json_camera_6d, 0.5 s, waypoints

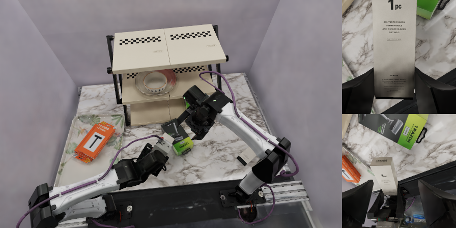R 71 74 835, -19 34 92, 74 66 -9, 75. L -80 203 860, 25 -21 95, 83 55 -9, 56. Camera 962, -2 -55 -83
{"right": {"position": [0.071, 0.074, 0.835], "rotation": [0.639, -0.666, 0.384, 0.744, 0.662, -0.091], "gripper": 0.075}, "left": {"position": [-0.080, 0.203, 0.860], "rotation": [0.502, -0.808, -0.309, 0.829, 0.552, -0.095], "gripper": 0.056}}

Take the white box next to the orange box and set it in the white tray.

{"right": {"position": [0.157, 0.107, 0.864], "rotation": [0.649, -0.752, 0.116, 0.758, 0.625, -0.187], "gripper": 0.076}, "left": {"position": [-0.132, 0.215, 0.863], "rotation": [0.301, -0.920, -0.250, 0.954, 0.294, 0.064], "gripper": 0.046}}
